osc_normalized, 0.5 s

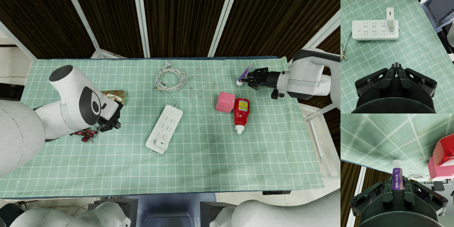R 662 -355 82, 46 71 -54, -84 55 0, 29. L 367 240 120, -11 -23 -97, -91 41 0, 1. Camera 124 24 852, 38 -1 -92, 4 -100 2

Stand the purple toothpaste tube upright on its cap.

[0.002, 0.002, -0.072, 0.019, 0.003, -0.002, 1.00, 0.000, 0.000, 0.000, 0.000, 0.000, 0.000, 1.00]
